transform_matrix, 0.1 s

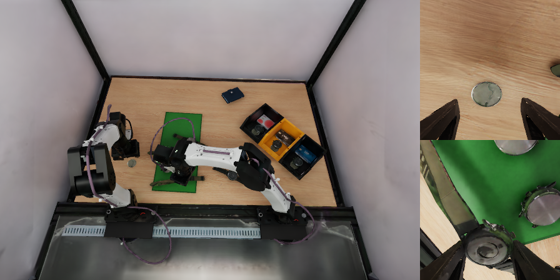R 137 102 56, 1 3 -100, 92 -39 0, 44. L 237 344 46, 4 -1 -100, 20 -98 2, 59. Camera -203 19 972, 50 -2 -87, 1 -100 3
right matrix: 0.386 0.923 0.008 0.137 0.922 -0.386 0.026 0.102 0.027 -0.002 -1.000 0.056; gripper: 0.044
left matrix: 0.980 0.197 0.043 0.237 0.197 -0.980 -0.009 0.344 0.040 0.018 -0.999 0.046; gripper: 0.059

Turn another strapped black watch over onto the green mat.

right matrix: 0.378 0.926 -0.003 0.136 0.926 -0.378 -0.007 0.092 -0.007 -0.001 -1.000 0.047; gripper: 0.033
left matrix: 0.982 0.188 -0.026 0.225 0.188 -0.982 -0.002 0.347 -0.026 -0.003 -1.000 0.038; gripper: 0.058
